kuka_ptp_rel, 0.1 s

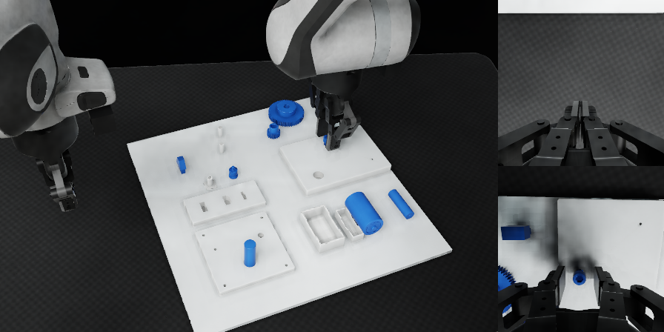R joints 4 31 3 -118 -3 148 36, 584 -171 44, 0 0 -100, -95 -32 0, 29. L joints 9 -1 -15 -154 -1 153 21, 409 207 109, 0 0 -100, -95 -31 0, 1. Camera -119 -2 700, 70 -4 -72, -5 -100 0

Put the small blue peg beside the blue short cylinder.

R: PTP_REL {A1 0.00, A2 -0.04, A3 0.00, A4 0.02, A5 0.02, A6 -0.05, A7 -0.02}
R: GRIP(0.2)
L: GRIP(0.0)
